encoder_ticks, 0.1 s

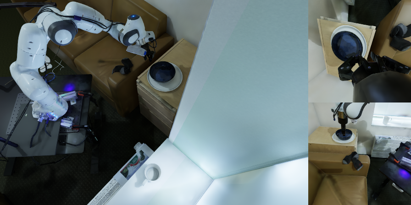R joints 39 34 -9 -104 -11 145 -15, 605 324 333, 21 -10 -97, -78 58 -23, 38. Camera 599 -587 1434, 2 46 -89, 100 -5 0
2495,2438,1940,869,1917,3696,1880,38

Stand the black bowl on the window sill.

2500,2473,1930,916,1906,3659,1882,38
